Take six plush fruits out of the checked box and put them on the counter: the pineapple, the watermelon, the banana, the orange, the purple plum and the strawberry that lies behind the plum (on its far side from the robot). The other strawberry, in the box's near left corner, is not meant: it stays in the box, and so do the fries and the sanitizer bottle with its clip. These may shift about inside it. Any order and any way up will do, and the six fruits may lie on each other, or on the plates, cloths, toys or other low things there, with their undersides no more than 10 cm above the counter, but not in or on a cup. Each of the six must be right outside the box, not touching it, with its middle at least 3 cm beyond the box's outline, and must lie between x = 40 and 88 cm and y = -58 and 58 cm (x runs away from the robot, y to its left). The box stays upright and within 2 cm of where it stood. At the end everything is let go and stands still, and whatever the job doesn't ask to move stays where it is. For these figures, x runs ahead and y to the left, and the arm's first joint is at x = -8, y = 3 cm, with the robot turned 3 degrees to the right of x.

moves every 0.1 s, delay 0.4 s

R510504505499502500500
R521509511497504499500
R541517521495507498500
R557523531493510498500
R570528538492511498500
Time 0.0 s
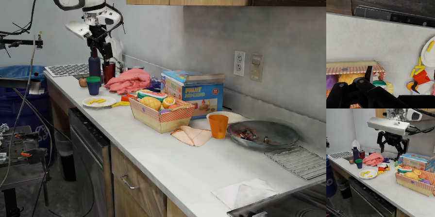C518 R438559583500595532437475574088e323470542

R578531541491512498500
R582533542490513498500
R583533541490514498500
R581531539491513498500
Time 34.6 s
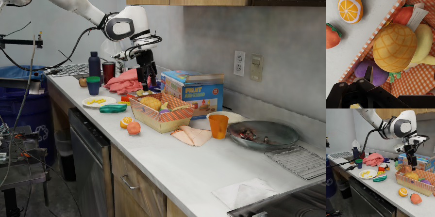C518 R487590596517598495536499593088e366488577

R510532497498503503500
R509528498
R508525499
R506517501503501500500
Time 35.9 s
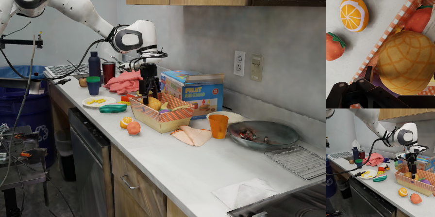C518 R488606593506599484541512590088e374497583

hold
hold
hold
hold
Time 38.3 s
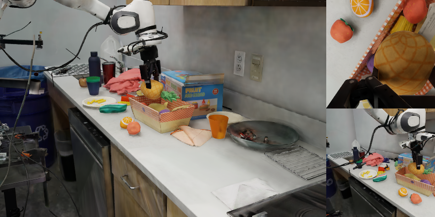C518 R491585585511599495542500591071e368488574

R504502418
R506506419
R508523433501499501490
R511539446
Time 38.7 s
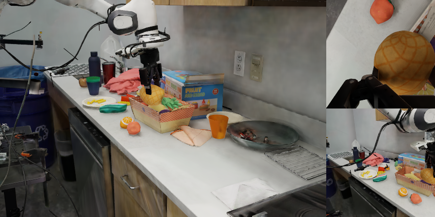C518 R491584557509599495542501591071e369486566

R515556471
R518567490499498501490
R518564502
R516557505
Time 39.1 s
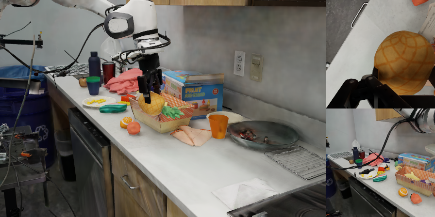C518 R491586533509600497542499591071e372488560

R513544502
R510533500
R505518496
R501508495
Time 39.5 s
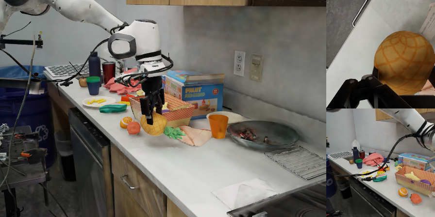C518 R494604528508600498541499591071e380495559

R502503494500500499517
R501502495500500499517
R501503496499500499517
R501503497499500499511
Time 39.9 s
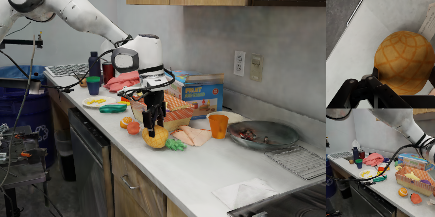C518 R495614529507600497541500591071e385500561

R500503499
R500503499
R499503499
R499502500
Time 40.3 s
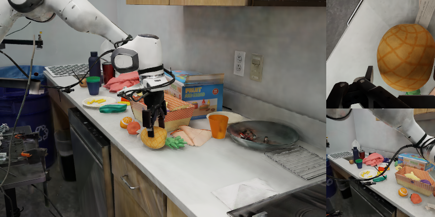C518 R495614528507600497541499591088e385500560

hold
hold
hold
hold
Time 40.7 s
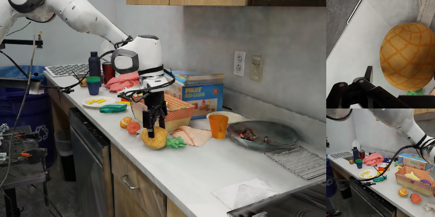C518 R495615528508600497541500591088e385500560

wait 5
R497486499
R495474499
R494453507501499500494
R491435514502500501494
R488433536504500501495
R488438554505501501500
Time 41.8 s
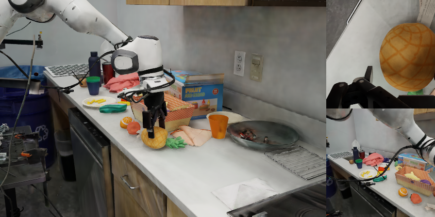C518 R495615528508600497541500591088e384500560

R488458572505501502500
R487476580504502502500
R487492583503502503500
R487499582503502503500
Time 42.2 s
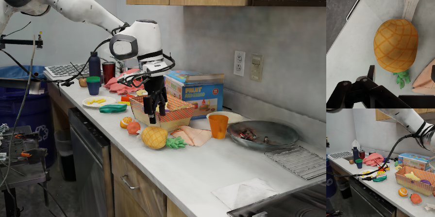C518 R496600533511599499539496592082e379494560

R489501581503502502500
R490499579503502501500
R492500579504502501500
R495501579504502500500
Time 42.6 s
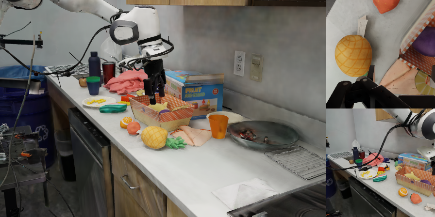C518 R495591560511599506538490592082e373490565

R498504577505503500500
R501507575505503499500
R504509560504503499500
R506511547503503500500
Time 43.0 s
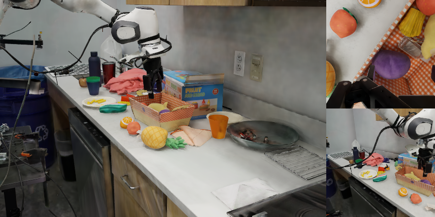C518 R493592582510599509538488592082e372490570

R508510528502503500500
R509507515502503500500
R509504508501503500500
R508502506501503501500
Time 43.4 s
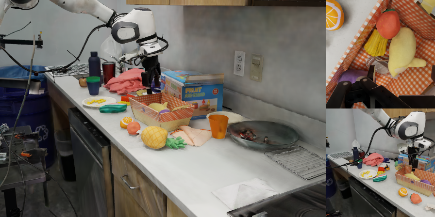C518 R491593603511599513537484592082e371491575

R507502506501503501500
R507502505501503501500
R505503504
R503503502
